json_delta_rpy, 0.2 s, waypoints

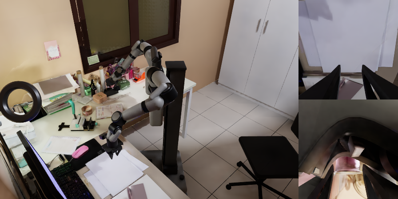R 429 -488 55, 39 -47 -79, 77 64 0, 49. L 294 447 140, 0 0 -100, -77 -64 0, 35. Base. Camera 125 1309 1111, -3 -82 -56, -100 4 0

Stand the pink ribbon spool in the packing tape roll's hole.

{"right": {"position": {"x": 0.0, "y": 0.0, "z": 70.0}, "rotation": {"roll": -0.8, "pitch": 0.1, "yaw": -0.1}, "grip": 0.48}, "left": {"position": {"x": -0.5, "y": 0.9, "z": -0.6}}, "base": {"forward": -0.1, "left": 0.0, "turn_left": 0.0}}
